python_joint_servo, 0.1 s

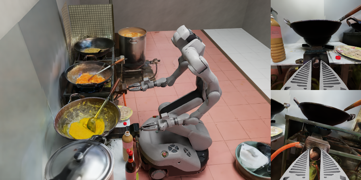R joints -81 -15 7 -58 5 52 4, 378 -398 53, 98 -4 -17, 1 -97 24, 36. L joints 93 0 5 -72 10 -50 13, 315 191 62, 98 2 -17, 1 -100 -6, 25. Camera 534 1568 1382, -9 -82 -56, -99 11 0
right.servo_j([-1.420, -0.263, 0.127, -1.017, 0.086, 0.903, 0.061])
right.gripper.move(0.036)
left.servo_j([1.625, -0.003, 0.090, -1.254, 0.178, -0.879, 0.227])
left.gripper.move(0.025)

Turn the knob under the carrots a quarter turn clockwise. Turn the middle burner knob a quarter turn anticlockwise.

right.servo_j([-1.430, -0.269, 0.111, -1.044, 0.339, 0.861, 0.256])
right.gripper.move(0.031)
left.servo_j([1.615, 0.038, 0.140, -1.238, -0.094, -0.911, 0.042])
left.gripper.move(0.020)
